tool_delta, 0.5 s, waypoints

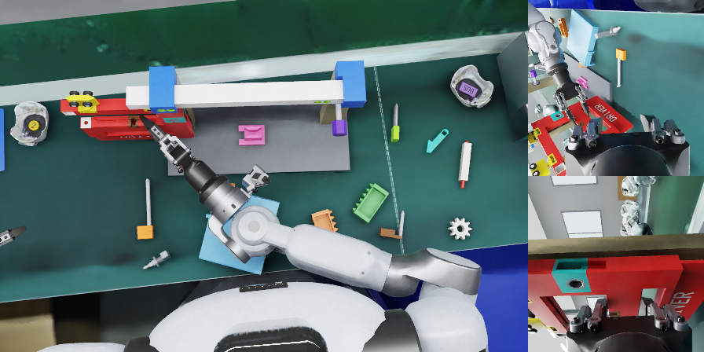R -223 1132 293, -71 0 70, -1 100 -1, 44. L -442 1095 84, 66 56 49, -61 79 -7, 56. Camera 1273, 0 99 17, 100 0 0

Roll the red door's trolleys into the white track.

R508499493501500500456 L500500500500500500501
